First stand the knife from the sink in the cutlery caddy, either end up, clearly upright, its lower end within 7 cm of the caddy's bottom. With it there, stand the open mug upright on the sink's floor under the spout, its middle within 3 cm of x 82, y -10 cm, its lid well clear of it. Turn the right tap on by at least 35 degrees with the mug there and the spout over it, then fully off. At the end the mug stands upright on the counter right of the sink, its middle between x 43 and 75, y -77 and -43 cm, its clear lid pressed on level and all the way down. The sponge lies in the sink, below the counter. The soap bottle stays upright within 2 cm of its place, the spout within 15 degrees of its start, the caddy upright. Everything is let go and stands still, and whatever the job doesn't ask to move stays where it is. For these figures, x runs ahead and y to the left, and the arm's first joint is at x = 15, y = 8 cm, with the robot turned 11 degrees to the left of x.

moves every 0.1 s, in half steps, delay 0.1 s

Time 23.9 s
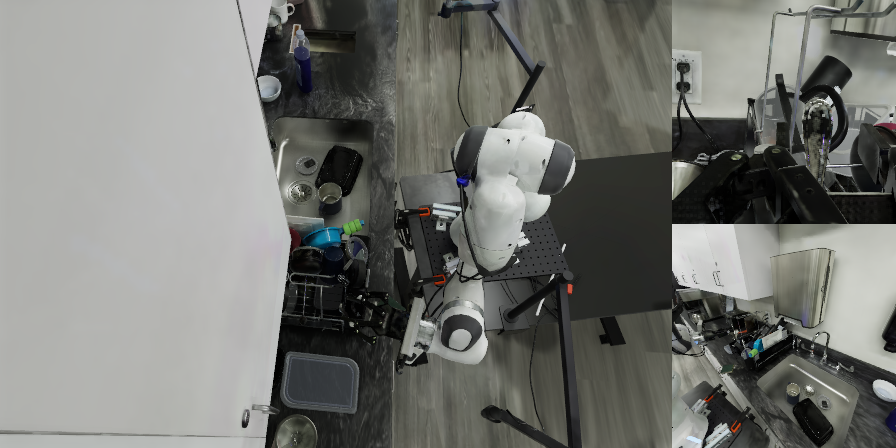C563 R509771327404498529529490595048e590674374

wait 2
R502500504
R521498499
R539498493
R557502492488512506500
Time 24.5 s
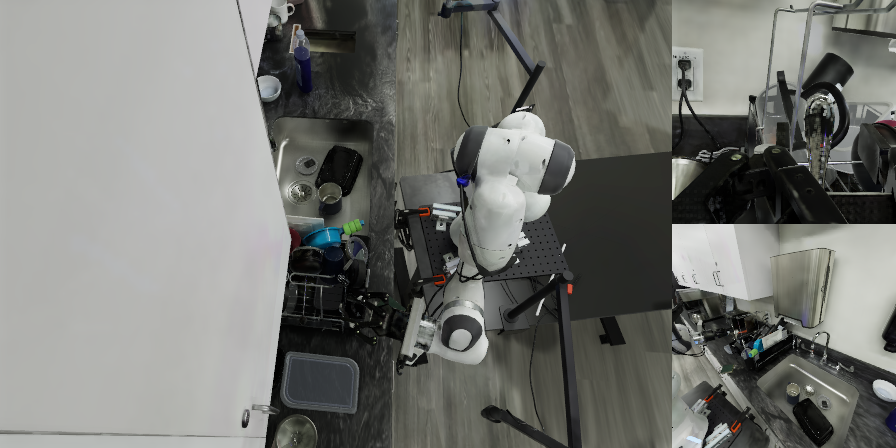C563 R509771327404499529529490595048e590674374

R570504492477520510500
R567508499468530518507
R555516505464534520507
R545526518464538520506
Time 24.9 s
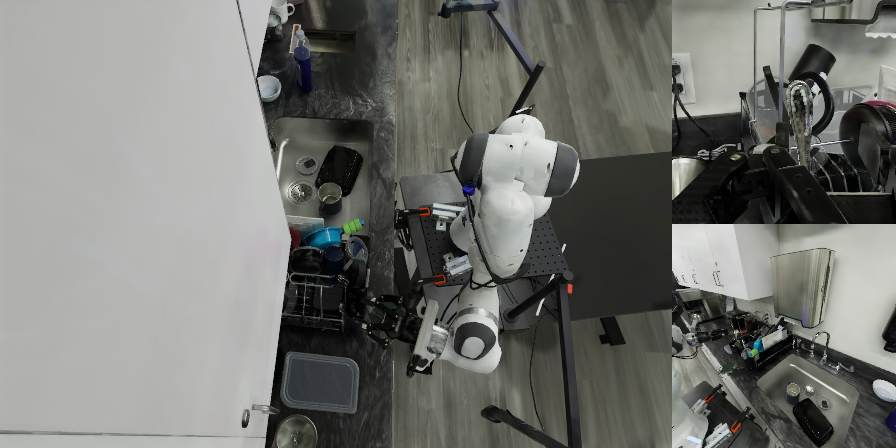C563 R518772327407500536536503593052e591676371

R540534527464542520500
R538538535464542520507
R541538538465544521507
R543538542467544522512
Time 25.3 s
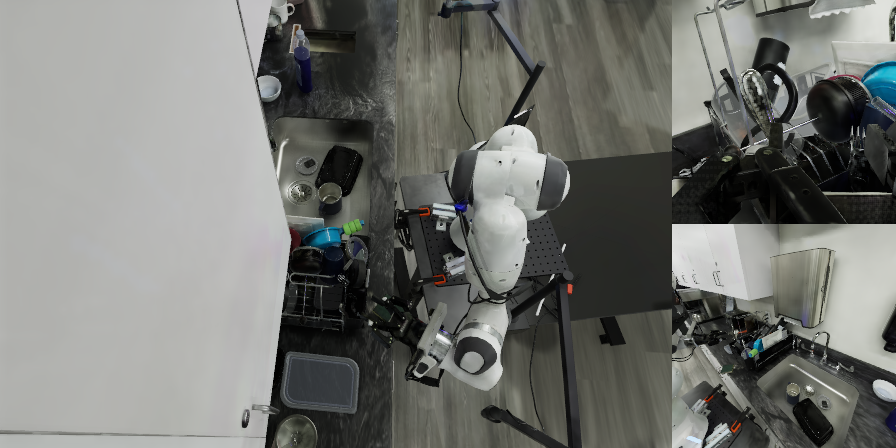C563 R524777331415503552551524582059e587680366

R545538543466544524506
R545536543467542525516
R545534543469542524510
R542530541469542524509
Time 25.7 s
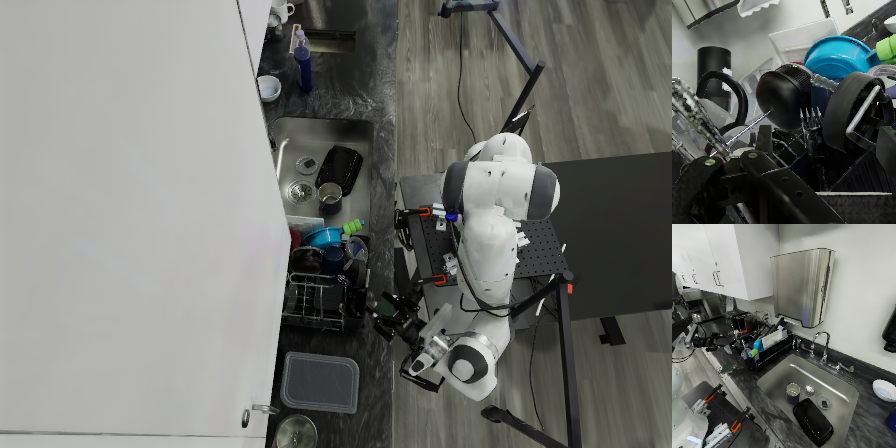C563 R530783338427508567563544564074e584684363

R540526537470542525500
R535524530470542525509
R533524526470542522509
R529524521470544522508
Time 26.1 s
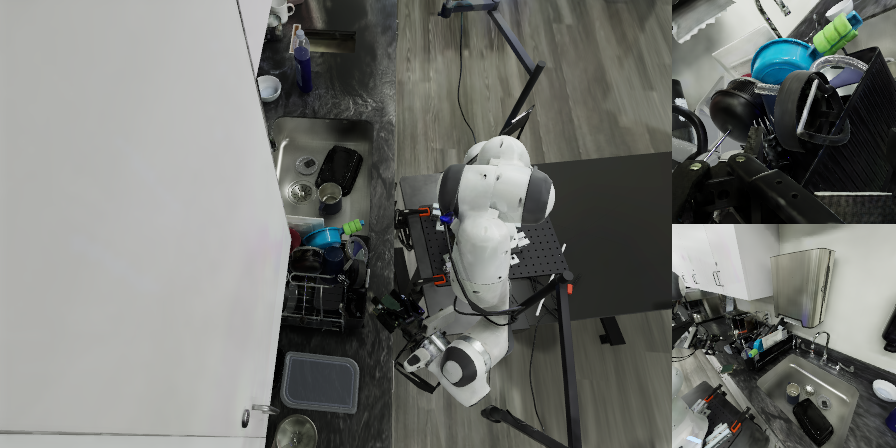C563 R536788344441514580568562539088e582686362

R526526518468544521500
R523526516465544521500
R523526513465542521500
R521522509468542521500
